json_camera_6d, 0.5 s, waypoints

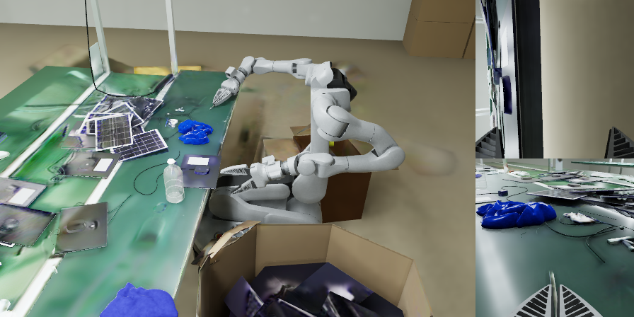R -119 -296 2239, -56 71 -43, -81 -34 49, 4. L -38 97 1734, -92 24 32, 37 80 47, 100. Camera 1037, 0 -83 -56
{"right": {"position": [-0.119, -0.296, 2.239], "rotation": [-0.200, -0.619, -0.760, -0.807, -0.336, 0.486], "gripper": 0.004}, "left": {"position": [-0.038, 0.097, 1.734], "rotation": [0.143, -0.548, 0.824, 0.373, 0.801, 0.468], "gripper": 0.100}}

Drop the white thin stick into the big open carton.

{"right": {"position": [-0.119, -0.315, 2.131], "rotation": [-0.211, -0.624, -0.753, -0.777, -0.360, 0.516], "gripper": 0.001}, "left": {"position": [-0.051, 0.046, 1.709], "rotation": [0.314, -0.548, 0.776, 0.279, 0.834, 0.476], "gripper": 0.032}}
